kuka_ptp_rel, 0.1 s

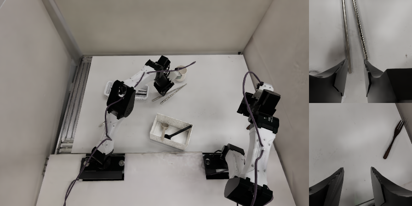R joints -26 42 47 -45 -4 -2, 205 -385 212, 69 -27 -67, -37 -93 0, 44. L joints -34 133 115 -53 16 24, 395 -5 66, 10 -39 -91, -88 -46 10, 30. Camera -173 53 951, 49 -1 -87, -2 -100 0

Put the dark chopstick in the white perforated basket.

R: GRIP(45.0)
L: PTP_REL {A1 0.02, A2 0.00, A3 0.00, A4 0.05, A5 0.07, A6 0.02}
